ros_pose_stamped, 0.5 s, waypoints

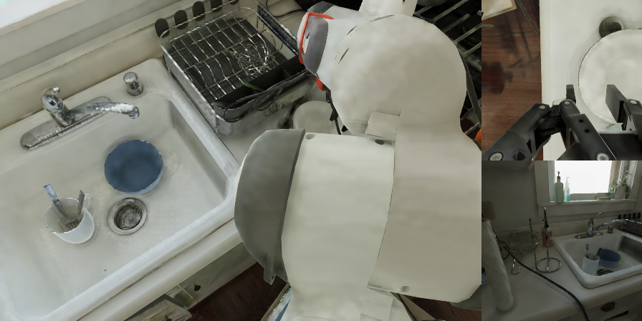R 209 -480 114, -7 13 -99, 95 -28 -10, 34. Camera 106 34 816, 28 -36 -89, -78 -63 0
pose: {position: {x: 0.2093, y: -0.4804, z: 0.1138}, orientation: {x: -0.801, y: -0.594, z: -0.013, w: 0.073}}
gripper: {position: 0.0339}

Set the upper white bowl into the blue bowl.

pose: {position: {x: 0.2068, y: -0.4794, z: 0.0382}, orientation: {x: -0.794, y: -0.592, z: 0.036, w: 0.135}}
gripper: {position: 0.0338}
